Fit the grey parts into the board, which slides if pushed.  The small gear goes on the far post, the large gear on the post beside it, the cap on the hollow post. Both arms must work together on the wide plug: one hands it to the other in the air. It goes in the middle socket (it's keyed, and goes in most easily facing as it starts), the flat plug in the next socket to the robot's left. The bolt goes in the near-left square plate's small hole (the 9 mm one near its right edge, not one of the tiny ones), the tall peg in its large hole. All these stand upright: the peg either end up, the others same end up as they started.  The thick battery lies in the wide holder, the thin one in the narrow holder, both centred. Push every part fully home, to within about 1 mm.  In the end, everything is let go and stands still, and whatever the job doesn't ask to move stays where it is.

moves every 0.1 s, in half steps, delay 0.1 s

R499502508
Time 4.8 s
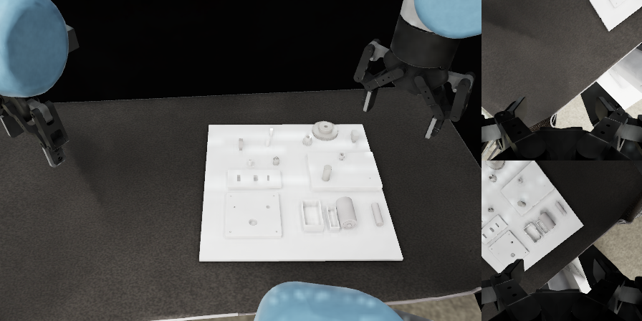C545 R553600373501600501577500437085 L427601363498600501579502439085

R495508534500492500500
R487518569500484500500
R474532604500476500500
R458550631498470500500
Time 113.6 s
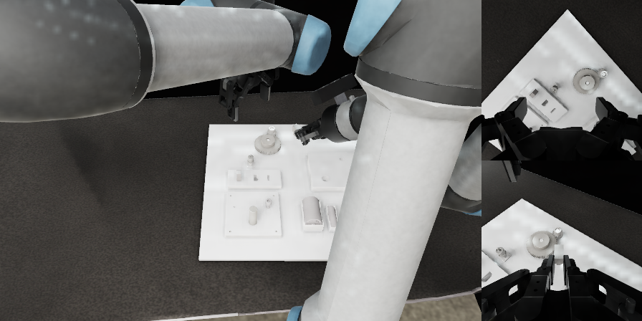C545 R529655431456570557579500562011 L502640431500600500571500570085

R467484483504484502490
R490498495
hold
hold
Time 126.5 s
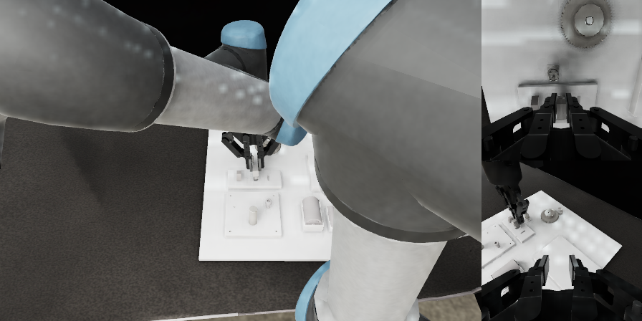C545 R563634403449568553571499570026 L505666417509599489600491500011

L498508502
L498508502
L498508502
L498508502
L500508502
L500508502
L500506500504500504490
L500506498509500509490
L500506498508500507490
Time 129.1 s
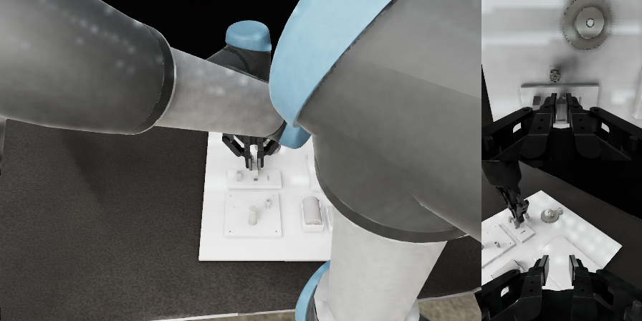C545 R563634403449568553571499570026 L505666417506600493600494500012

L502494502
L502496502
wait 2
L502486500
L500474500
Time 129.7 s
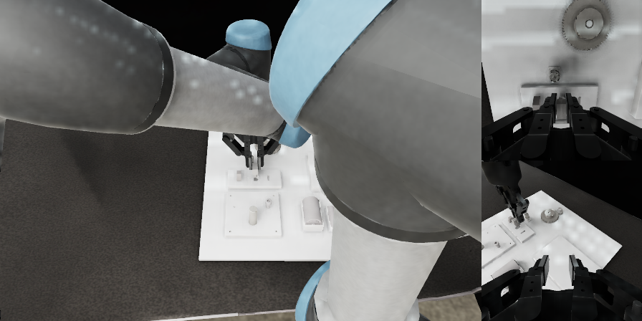C545 R563634403449568553571499570026 L505665417506600493600494500012

L500474500
L500486502
L500496502
hold
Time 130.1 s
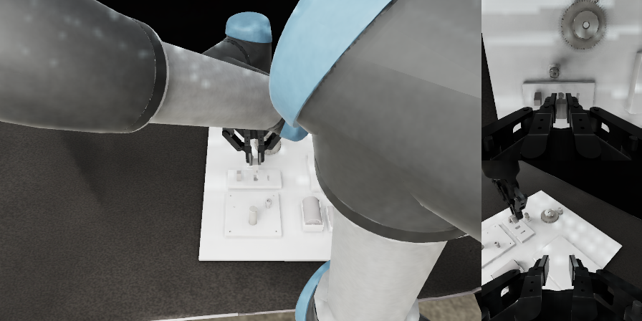C545 R563634403449568553571499570026 L505662417506600493600494500012

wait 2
L512502525506500504490
L535506571513502509490
L544510586515502511490
L528510554509500509490
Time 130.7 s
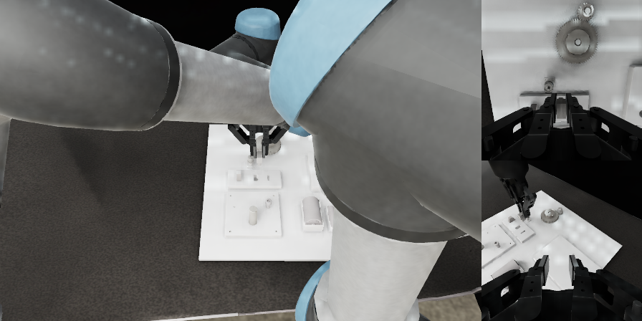C545 R563634403449568553571499570026 L508661425503600498600497499012

L509508513
L500506498
L500506498
L500506498
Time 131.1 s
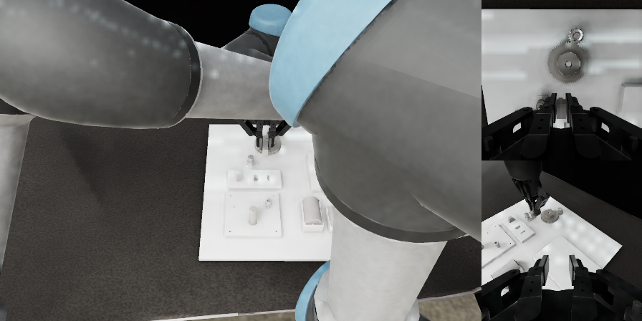C545 R563634403449568553571499570026 L511662429500600501600500499012

L500504498
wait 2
L500512498
L500522498
L502528500
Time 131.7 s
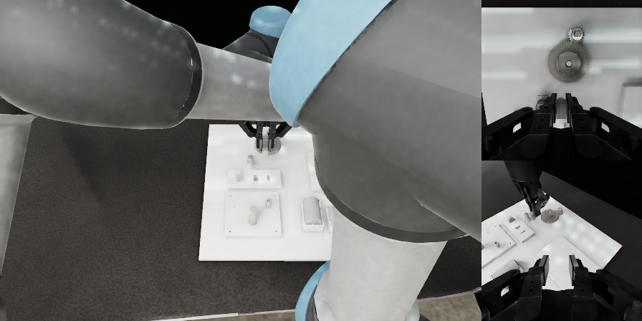C545 R563634403449568553571499570026 L511663429500600501600500499012

L502524500
L500522500
L500516498
L500512500
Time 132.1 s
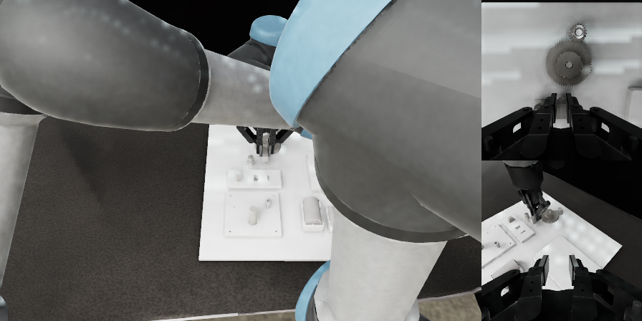C545 R563634403449568553571499570026 L511667429500600501600500499012

L500506500
L500506500
L500502500500500500514
L500502500500500500511
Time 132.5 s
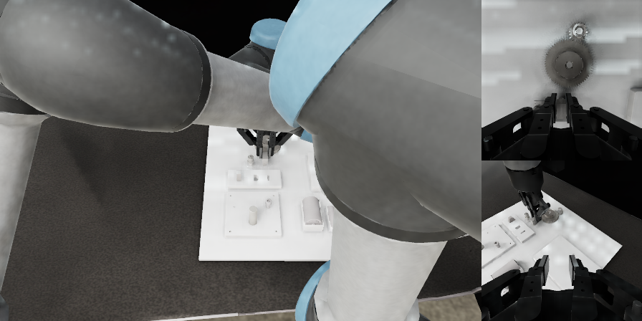C545 R563634403449568553571499570026 L511669429500600501600500499012

L500502500500500500511
hold
hold
hold
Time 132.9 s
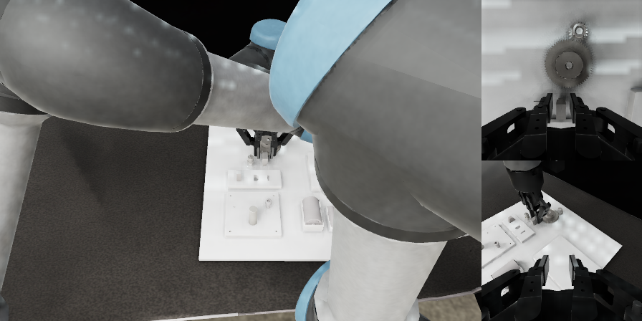C545 R563634403449568553571499570026 L511669429500600501600500499023

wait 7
L500498500
L500486500
L500474500
L500468500
L500476500502500498511
L502484498500500498511
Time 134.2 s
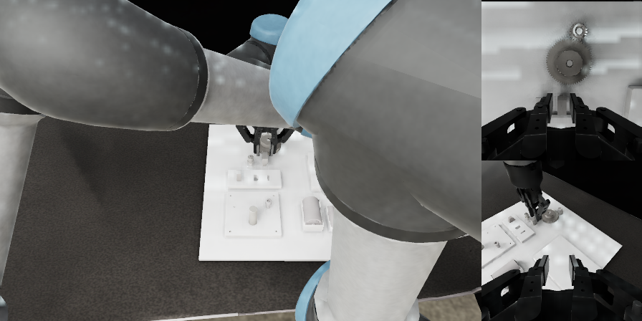C545 R563634403449568553571499570026 L511666429499600500600501499023

L502490498500500498511
L502490496
L500490496
L500488496
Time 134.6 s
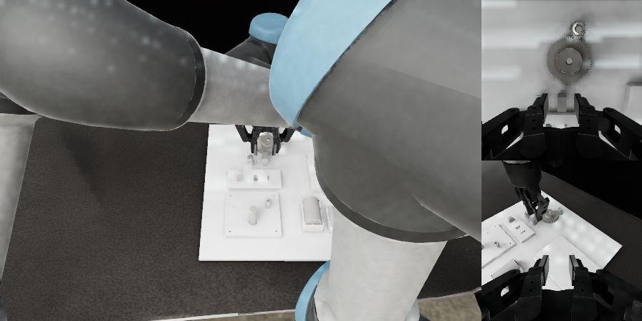C545 R563634403449568553571499570026 L511665428500600500600500499034

L502490496
L502490496
L502490496
L500490496
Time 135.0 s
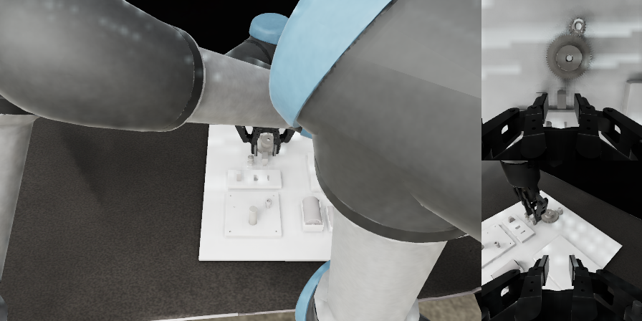C545 R563634403449568553571499570026 L511665427500600500600500499034

L500490496498500500500
L502490496
L502490500
L502494500
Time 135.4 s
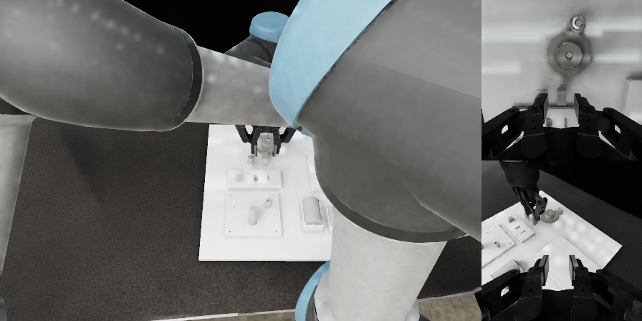C545 R563634403449568553571499570026 L511665426500600499600500499034

L500494502
L500494502
L500494502
L502496500
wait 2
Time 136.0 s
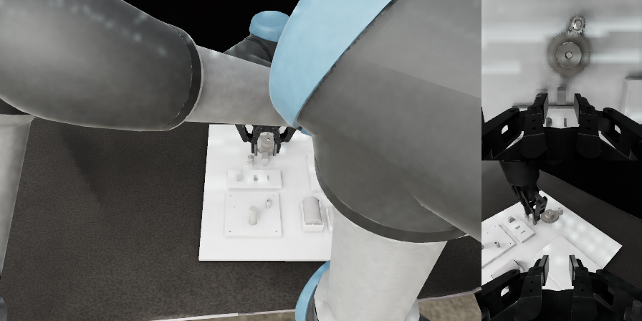C545 R563634403449568553571499570026 L511664426500600499600500499034

hold
L500492500
L500486500
L500488500
L500496502
hold
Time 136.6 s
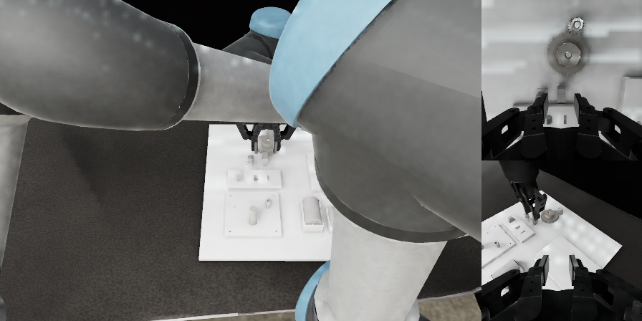C545 R563634403449568553571499570026 L511662426500600499600500499034

hold
hold
hold
hold
L500504500
L500504498
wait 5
L500514500500500500485
L500524500500500500485
L500532500500500500486
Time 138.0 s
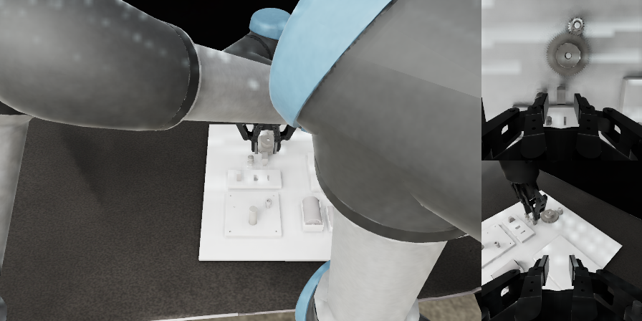C545 R563634403449568553571499570026 L511664426500600500600500499027

L500528498
L498522498
L498514498
L500512500
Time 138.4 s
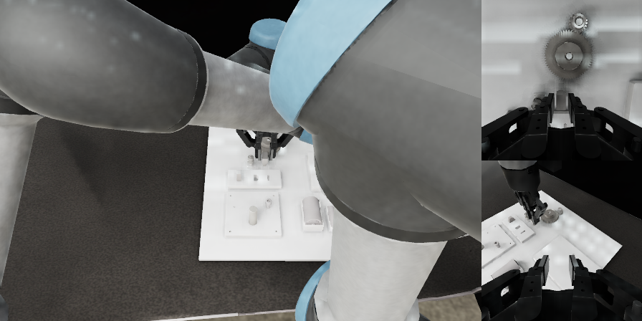C545 R563634403449568553571499570026 L511668426500600500600500499019

L500508500
L500504500
hold
L500498500
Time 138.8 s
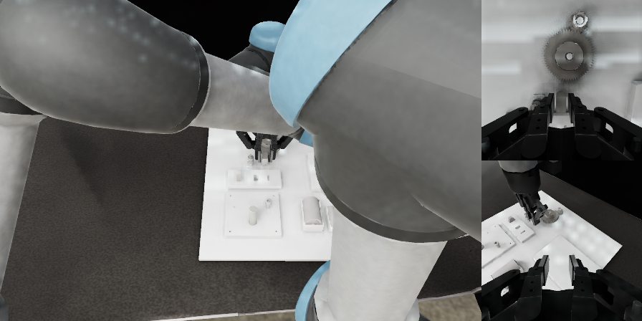C545 R563634403449568553571499570026 L511669426500600500600500499019

L500498500500500500481
L500498500500500500481
L500498500500500500482
L500498500500500500488
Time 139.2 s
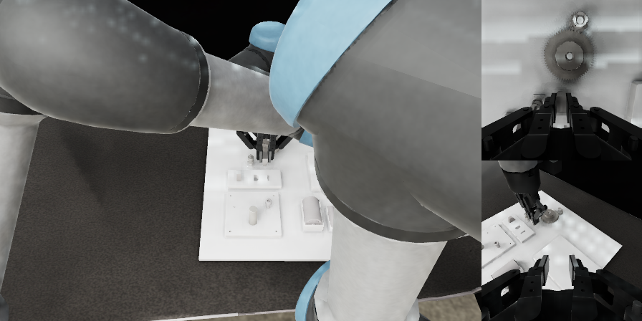C545 R563634403449568553571499570026 L511669426500600499600500499012

L500498500500500500488
L500498500500500500488
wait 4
L500488500
L500476500
L500466500
L500466500
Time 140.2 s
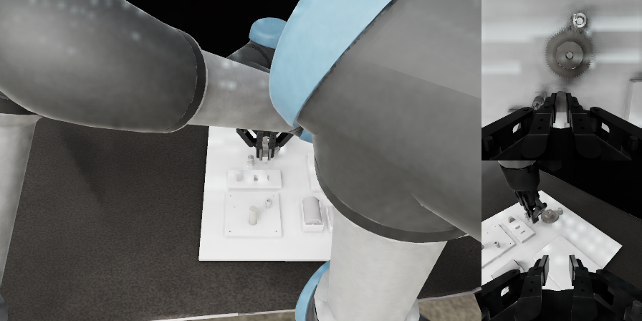C545 R563634403449568553571499570026 L511666426500600499600500499012

L500466502
L500470502
L502480502
L500492500
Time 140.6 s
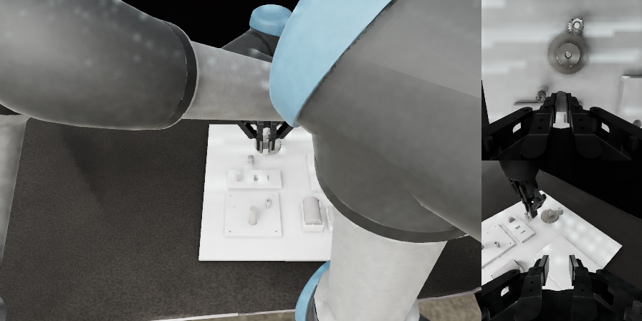C545 R563634403449568553571499570026 L511661426500600499600500499012

hold
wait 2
L488508471494500496490
L466524413481500485490
L458530391477498482490
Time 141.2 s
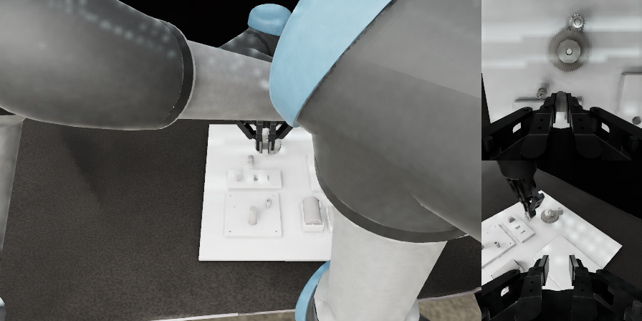C545 R563634403449568553571499570026 L510661425501600499600499499012

L473518428485498487490
L492504479
hold
hold
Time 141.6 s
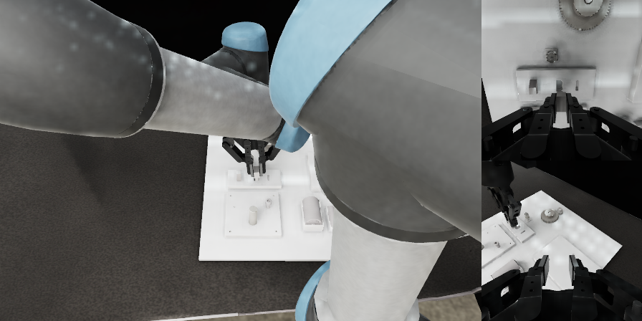C545 R563634403449568553571499570026 L505664411509599488600491500012

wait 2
L500504504
L500506506
L499508508
L499508508
L499508508
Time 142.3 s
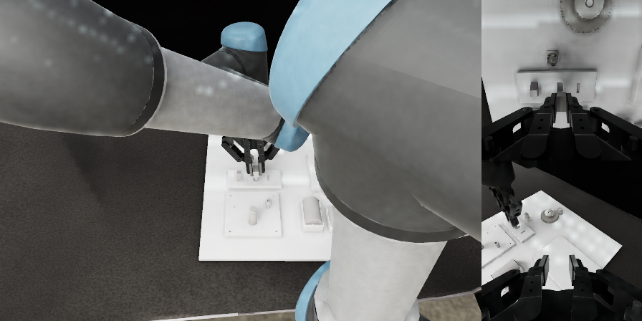C545 R563634403449568553571499570026 L505665412509599489600491500012

L501508508
L502506506
L502508506
L500508504
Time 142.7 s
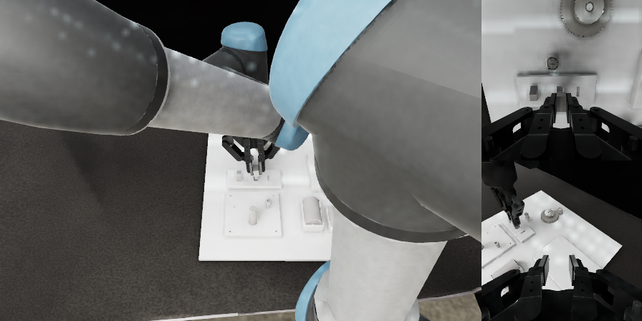C545 R563634403449568553571499570026 L505665413509599489600491500012

L500510504
L500508502
L500508502
L500508502
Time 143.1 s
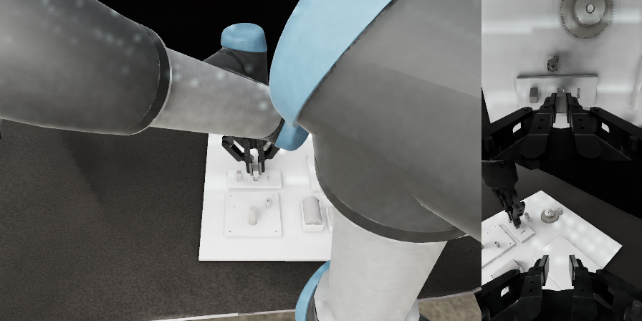C545 R563634403449568553571499570026 L505666414509599489600491500012

L498508502
L498508504
L498508504
L498508504
L498506502
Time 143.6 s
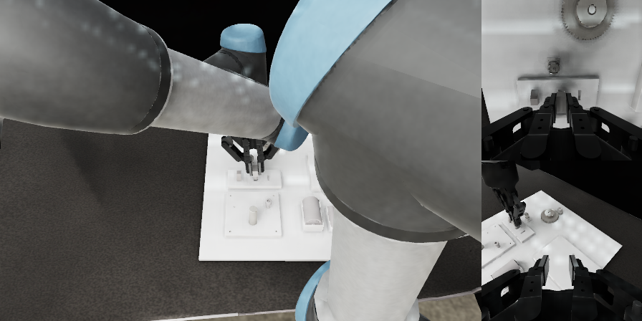C545 R563634403449568553571499570026 L505666414509599489600491500012

L500506504
L500506502
L500506502
L500506500504502504490
L500506498509502509490
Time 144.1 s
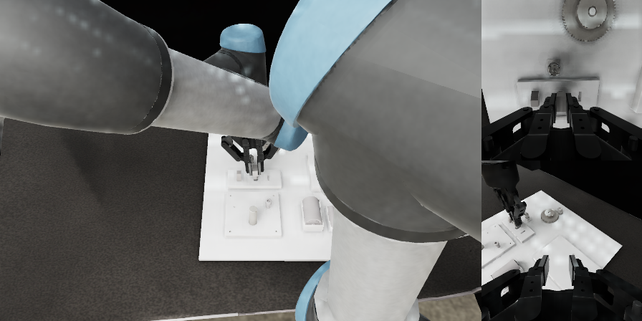C545 R563634403449568553571499570026 L505667415509599489600491500012

L500506498508502507490
L498506498
L498506498
L498506498
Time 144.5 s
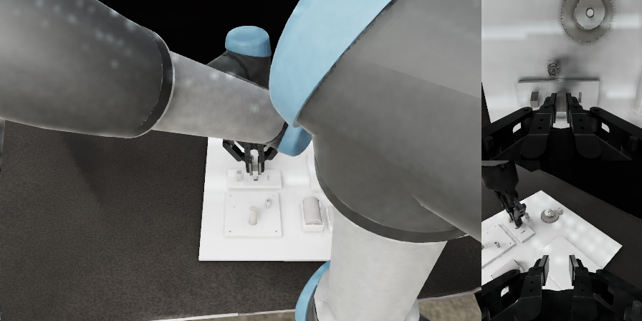C545 R563634403449568553571499570026 L505667415506600493600493499012

L498506498
L498504498
L498504498
L498504498
L498504498
L498504498
L498504498
L498504498
L498504498
L500496498
L500486500
L500486500
L500490500
L502496500
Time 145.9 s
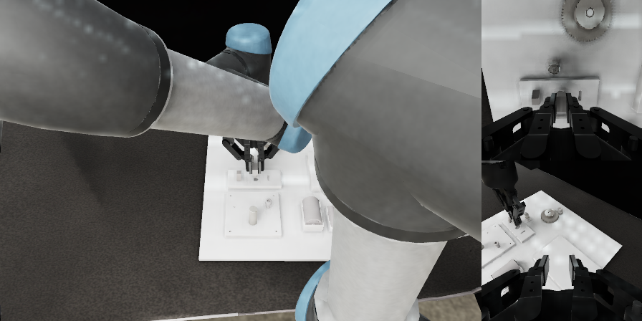C545 R563634403449568553571499570026 L505666415506600492600494499012

L502496500
L502496502
L502496502
L502496502
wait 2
L512484525504500504490
L535458571513500511490
L544448588517500511490
L528468554512500507490
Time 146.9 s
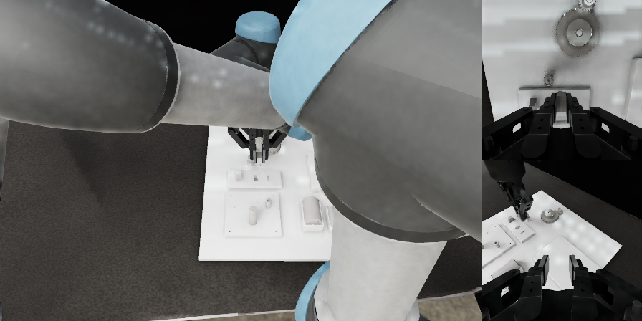C545 R563634403449568553571499570026 L507662419503600495600497499012

L509494515
L500506498
L502504498
L500504498
L500504498
L500504500
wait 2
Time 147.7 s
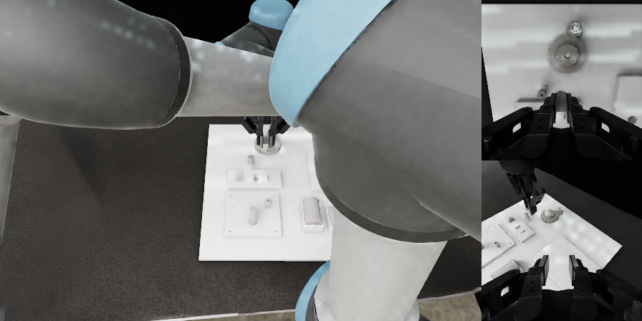C545 R563634403449568553571499570026 L511658426500600500600500499012

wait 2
L500512500
L500524500
L500532500
L500530498
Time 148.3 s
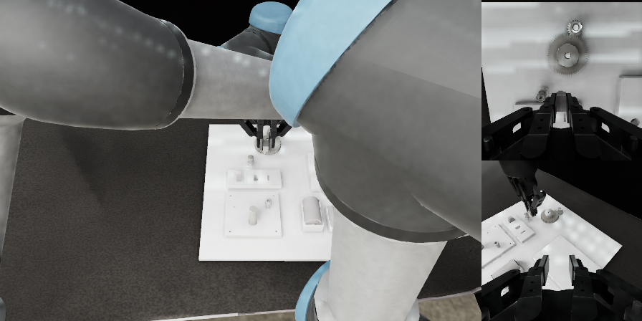C545 R563634403449568553571499570026 L511660426500600500600500499012

L500528498
L500526498
L500524500
L500520498
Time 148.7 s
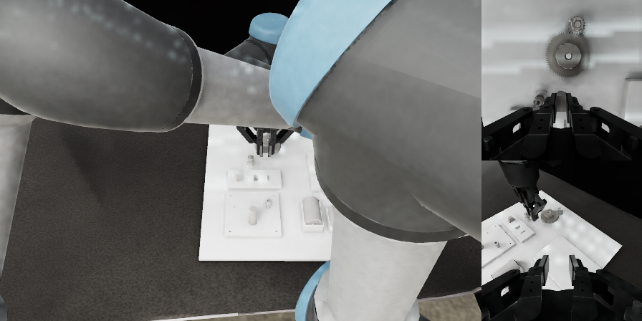C545 R563634403449568553571499570026 L511665426500600500600500499012

L500518498
L498514498
L498510500
L500508500
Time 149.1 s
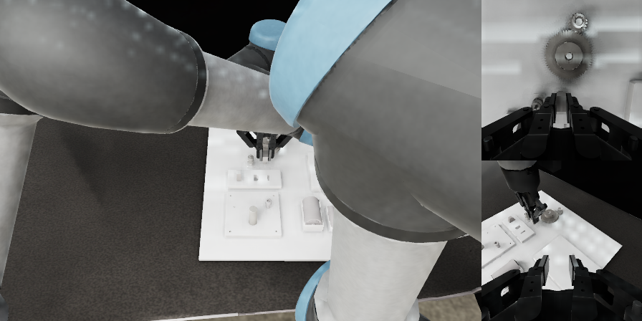C545 R563634403449568553571499570026 L511668426500600500600500499012

L500508500
L500506500
L498504500498500500514
L498502500498500500511
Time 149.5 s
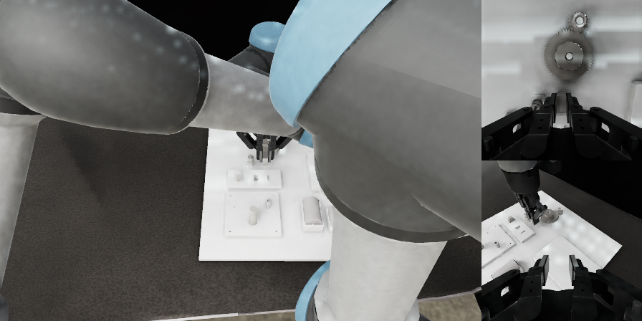C545 R563634403449568553571499570026 L511669426500600500600500499012

L500502500498500500511
hold
hold
hold
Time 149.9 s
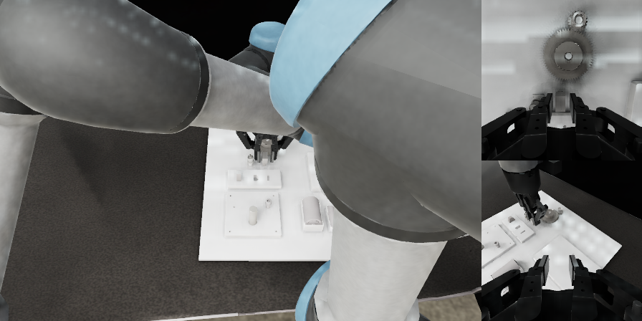C545 R563634403449568553571499570026 L511669426500600499600500499023

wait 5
L498500500
hold
L498486500
L498474500
L498468500
L502474502502500500511
L502478502502500500511
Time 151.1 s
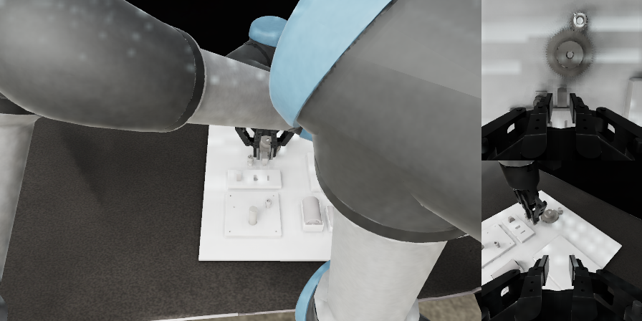C545 R563634403449568553571499570026 L510666426500600499600500499023

L504484502502500500511
L504486502
L504490502
L504490502
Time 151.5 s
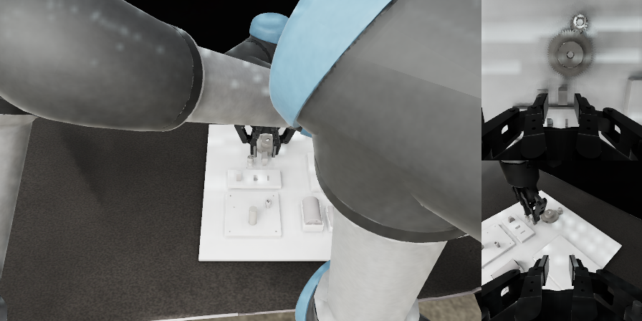C545 R563634403449568553571499570026 L510665426499600499600501499034

L504490502
L504490502
L504494500
L504496500
hold
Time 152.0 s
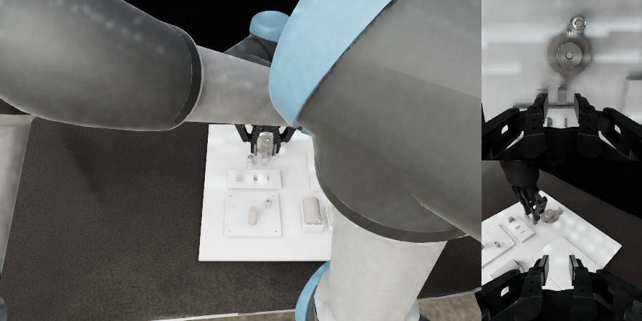C545 R563634403449568553571499570026 L510664426500600499600500499034

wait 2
L500494500
L500488500
L500488500
L500494500
hold
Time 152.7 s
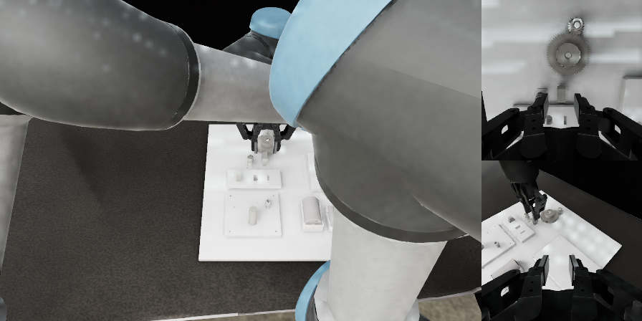C545 R563634403449568553571499570026 L511662426500600500600500499034

hold
hold
hold
L500502500
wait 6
L500514500500500500485
L500526500500500500485
L500532500500500500486
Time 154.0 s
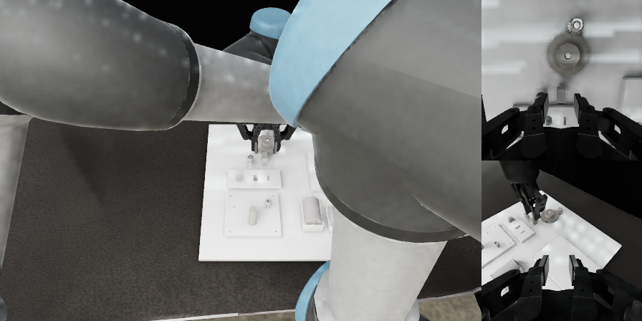C545 R563634403449568553571499570026 L511663426500600500600500499027

L498532500
L498526498
L498520498
L498514498
